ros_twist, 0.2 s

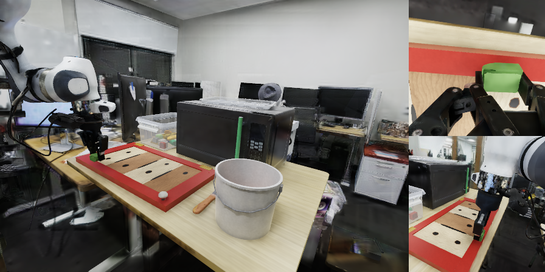R 437 152 57, 9 0 -100, -6 100 -1, 45. Camera 74 -554 354, 81 52 -27, 55 -83 5

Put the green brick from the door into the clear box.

twist: {linear: {x: 0.004, y: 0.001, z: 0.043}, angular: {x: 0.00, y: 0.00, z: 0.00}}
gripper: {position: 0.006}
